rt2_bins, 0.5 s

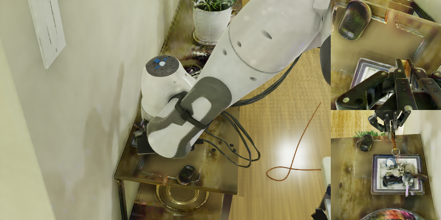R 595 -229 74, 9 -26 -96, 96 27 1, 9. Camera 448 501 803, 13 -77 -62, -99 -17 0

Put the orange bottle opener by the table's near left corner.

0 76 136 127 115 126 107 254
